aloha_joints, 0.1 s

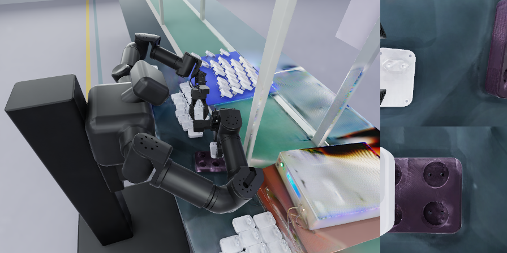R joints -68 -34 77 -115 17 4 96, 353 -6 118, 1 6 -100, 24 97 6, 82. L joints 65 100 52 -118 29 22 -63, 346 265 95, -9 -38 -92, -99 11 5, 54. Camera 22 -679 1002, 20 69 -70, 96 -28 0
[1.140, 1.751, 0.909, -2.051, 0.510, 0.385, -1.097, 0.50, -1.188, -0.597, 1.345, -2.014, 0.297, 0.071, 1.670, 0.76]

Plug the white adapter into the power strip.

[1.140, 1.746, 0.905, -2.056, 0.492, 0.379, -1.096, 0.51, -1.204, -0.595, 1.364, -2.006, 0.295, 0.073, 1.669, 0.65]
